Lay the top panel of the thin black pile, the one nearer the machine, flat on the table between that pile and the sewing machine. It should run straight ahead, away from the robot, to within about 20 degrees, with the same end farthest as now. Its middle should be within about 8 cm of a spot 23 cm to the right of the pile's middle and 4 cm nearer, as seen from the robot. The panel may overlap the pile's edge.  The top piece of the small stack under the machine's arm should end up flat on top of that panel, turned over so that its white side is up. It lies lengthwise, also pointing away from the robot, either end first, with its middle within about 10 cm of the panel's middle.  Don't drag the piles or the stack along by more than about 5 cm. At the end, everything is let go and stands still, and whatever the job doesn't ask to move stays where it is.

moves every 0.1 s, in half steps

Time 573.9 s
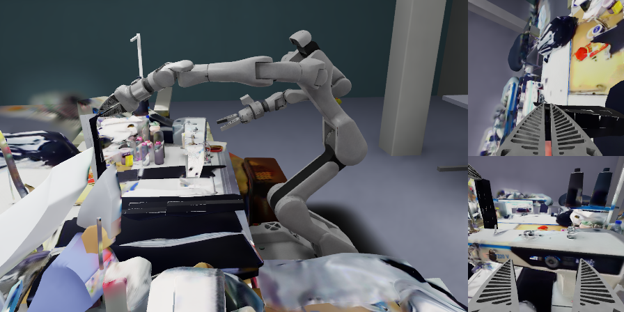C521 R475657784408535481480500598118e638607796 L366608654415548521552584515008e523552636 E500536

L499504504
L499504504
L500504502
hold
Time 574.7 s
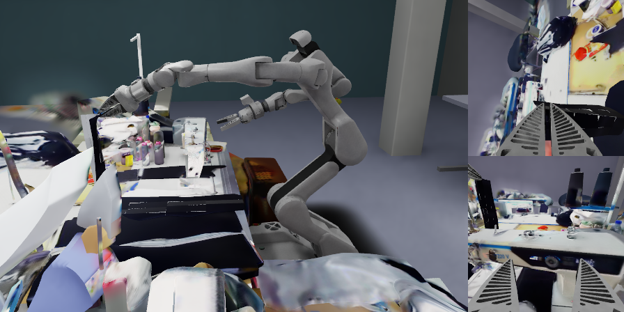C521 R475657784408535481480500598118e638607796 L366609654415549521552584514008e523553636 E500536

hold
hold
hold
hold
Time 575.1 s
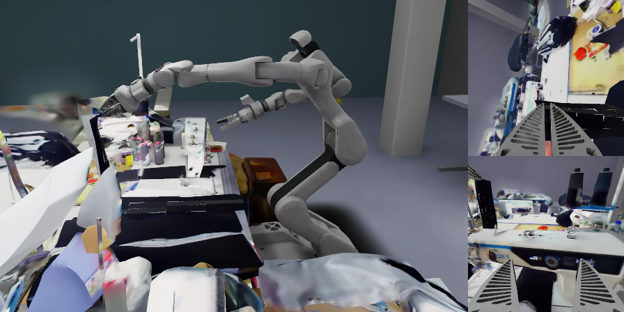C521 R475657784408535481480500598118e638607796 L366609654415549521552584514008e523553636 E500536

hold
hold
hold
hold
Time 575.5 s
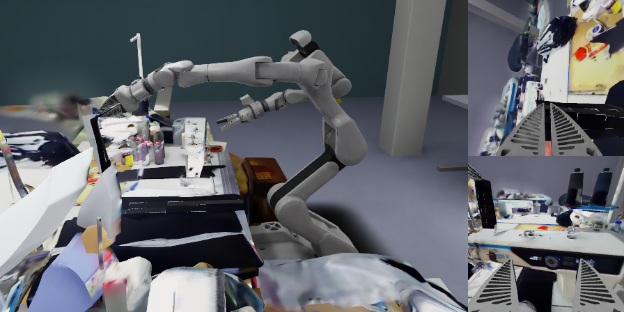C521 R475657784408535481480500598118e638607796 L366609654415549521552584514008e523553636 E500536

hold
hold
hold
hold
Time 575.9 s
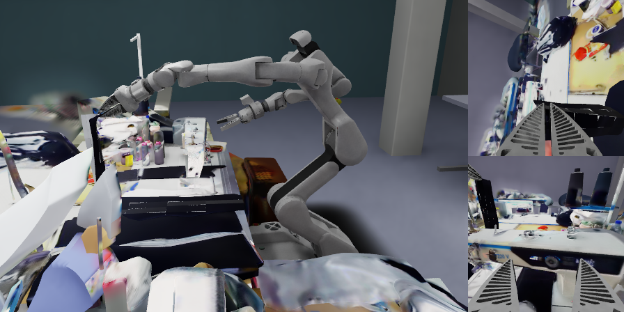C521 R475657784408535481480500598118e638607796 L366609654415549521552584514008e523553636 E500536

hold
hold
hold
hold
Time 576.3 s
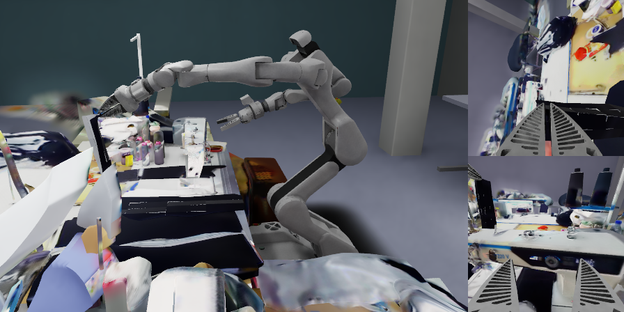C521 R475657784408535481480500598118e638607796 L366609654415549521552584514008e523553636 E500536

hold
hold
hold
hold
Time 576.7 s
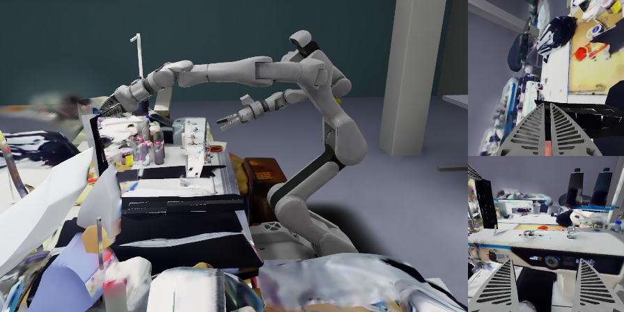C521 R475657784408535481480500598118e638607796 L366609654415549521552584514008e523553636 E500536

hold
hold
hold
hold
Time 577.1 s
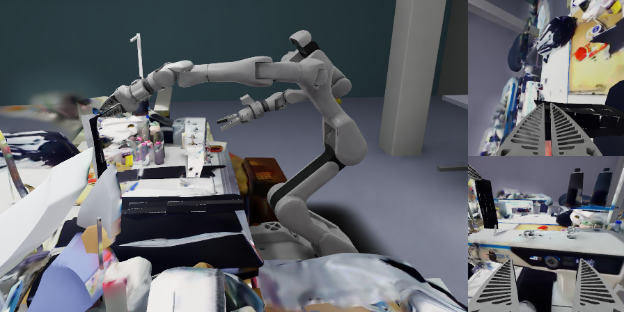C521 R475657784408535481480500598118e638607796 L366609654415549521552584514008e523553636 E500536

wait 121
L508508502500502502493
L516516503499502504493
L526526501497502505493
L531530496497502505493
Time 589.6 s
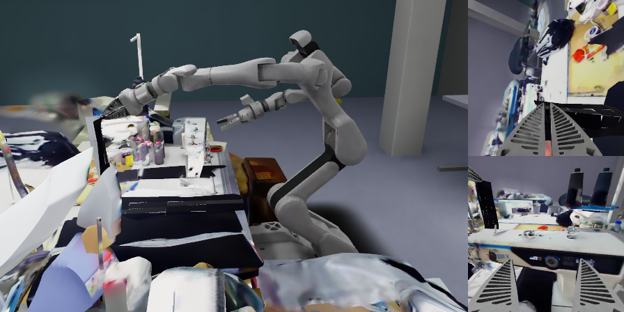C521 R475657784408535481480500598118e638607796 L370612657414546523550586512007e526554632 E500536

L538528495498500508493
L542528496498500508493
L549526500498500508493
L553518499498500508493
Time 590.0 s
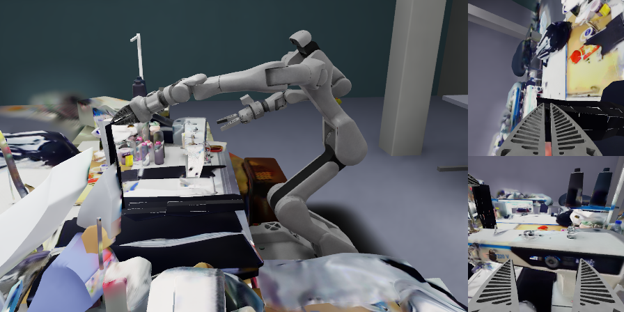C521 R475657784408535481480500598118e638607796 L379618659412542524545589510007e534556624 E500536

L557514499498500508493
L557512499498500508493
L559512502498500508493e555524462
L559512502498500508493e556528464
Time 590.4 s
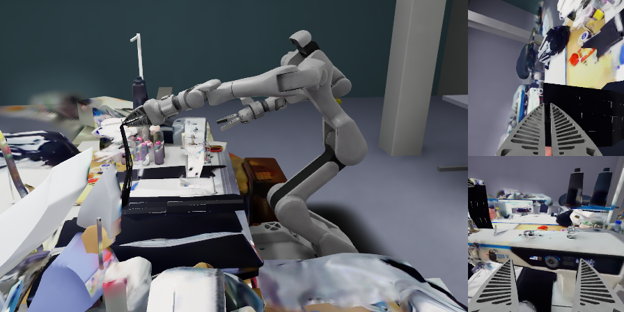C521 R475657784408535481480500598118e638607796 L390619661410537525540592508007e544559617 E500536

L562528498499500506493
L562530498498498508493
L559528500498498510493
L559532502498498512493
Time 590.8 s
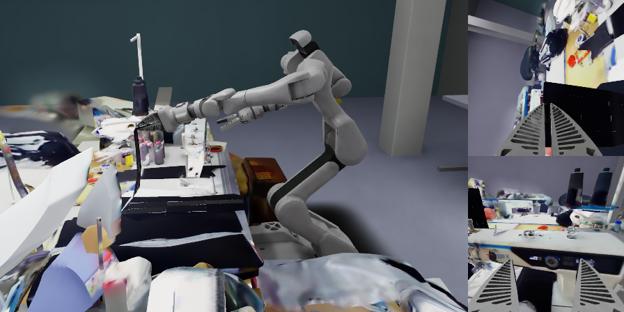C521 R475657784408535481480500598118e638607796 L402625663408531525533594506007e554564612 E500536

L559534502497498514493
L561536502498498512493
L561538502498498512493
L559538502498498512493
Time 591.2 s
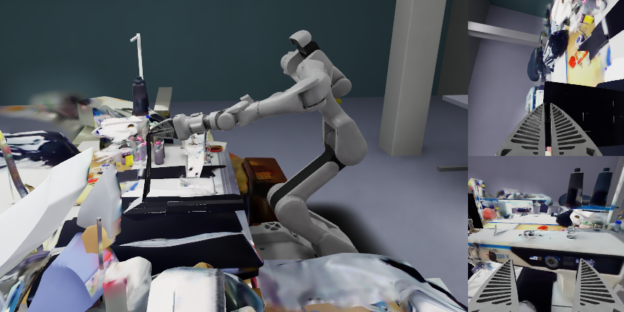C521 R475657784408535481480500598118e638607796 L414631665406522524524597504007e561569610 E500536

L559546502500498508493
L557548501501496506493
L539536498
L537538499
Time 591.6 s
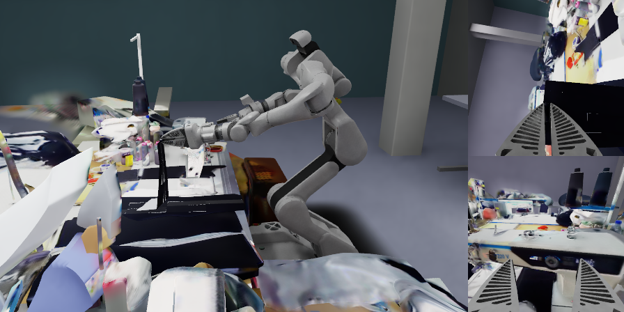C521 R475657784408535481480500598118e638607796 L424639666405518523520598504007e565574609 E500536

L545544501
L541544500
L541544500498496500493
L546550503
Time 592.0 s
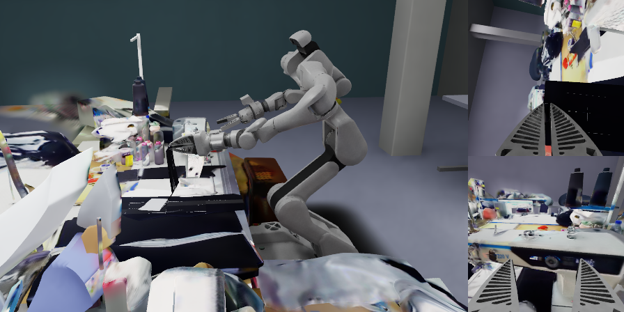C521 R475657784408535481480500598118e638607796 L432647667404518522519598504007e567577609 E500536

L542546502
L541544500500496498493
L547550501
L542546504
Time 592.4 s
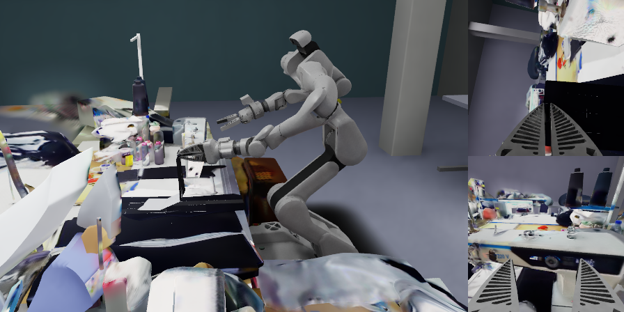C521 R475657784408535481480500598118e638607796 L441657668404519521520598505007e568581609 E500536

L540548504
L544552505500498498493
L540552502
L540550504501500496493
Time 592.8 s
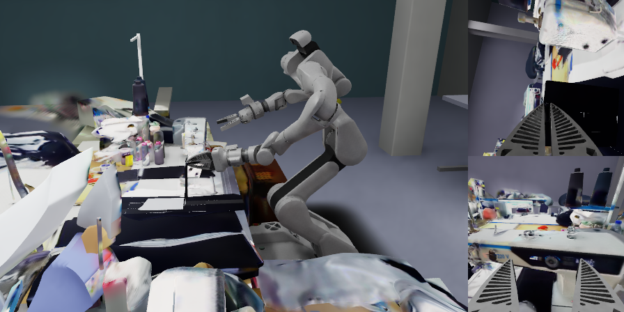C521 R475657784408535481480500598118e638607796 L449666669404520520521598506007e568585609 E500536

L544556505499500496493
L540554502499500494493
L540552504
L544554505501500496493e480520506
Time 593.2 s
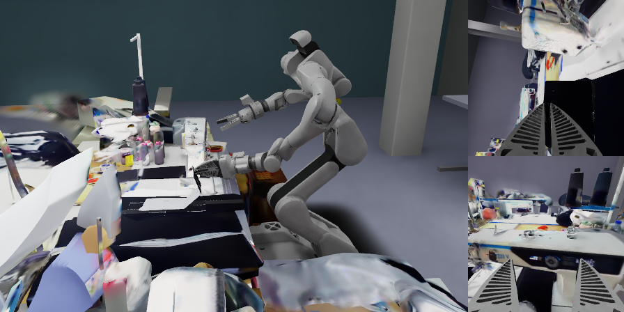C521 R475657784408535481480500598118e638607796 L458677671405523521524597506007e567589610 E500536

L542552504
L531538500501498496493
L540550502502498492493
L538546502502498492493
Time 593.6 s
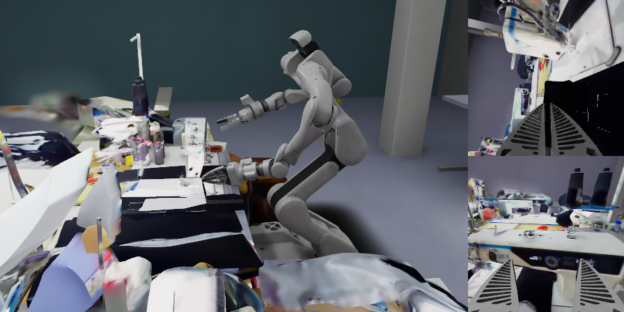C521 R475657784408535481480500598118e638607796 L466686672406526521528596507007e564592610 E500536

L540544502500500492493
L549550502500500488493
L535536499502498492493
L533534500502498492493
